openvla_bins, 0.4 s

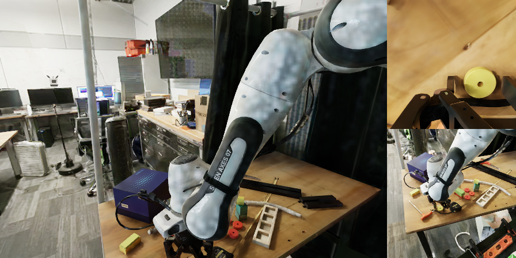R -12 406 581, 4 97 26, 98 1 -20, 55. Camera 551, -3 -97 -26

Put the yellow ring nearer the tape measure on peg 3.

128 128 128 128 128 128 168
